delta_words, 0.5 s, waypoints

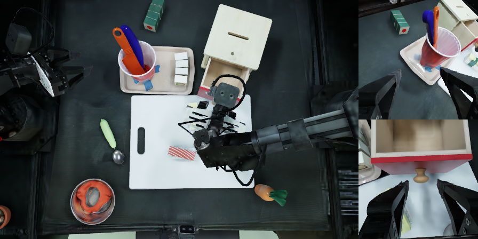R 103 653 124, 21 77 60, 95 0 -32, 43. L -244 578 227, 76 44 48, 64 -35 -68, 60. Camera 713, 0 99 14, 100 0 0

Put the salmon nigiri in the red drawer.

R left 4 up 6 ccw 1 open 13 L right 0 tipaway 0
